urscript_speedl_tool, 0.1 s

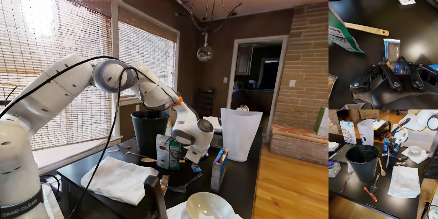R 186 478 832, 1 83 56, 98 -13 17, 43. Camera 534, 1 20 98, 100 -3 0

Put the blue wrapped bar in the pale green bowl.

speedl(in_tool([0.009, 0.013, -0.053, -0.03, -0.11, -0.19]), a=5)
rq_move(135)
